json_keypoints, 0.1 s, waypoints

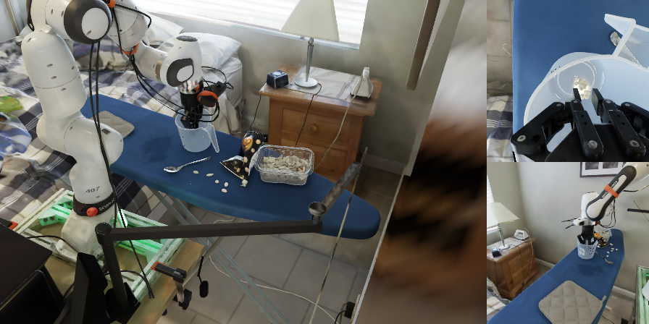R 419 -98 58, -1 0 -100, -100 -5 1, 23. Camera -690 -792 914, 72 32 -61, 41 -91 0
{"arm": {"points": [421.1, -98.3, 178.1, 440.9, -97.5, 57.8, 397.9, -99.5, 58.4]}}

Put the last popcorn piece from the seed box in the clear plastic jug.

{"arm": {"points": [419.0, -97.4, 221.9, 440.0, -96.4, 101.8, 396.9, -98.8, 102.0]}}
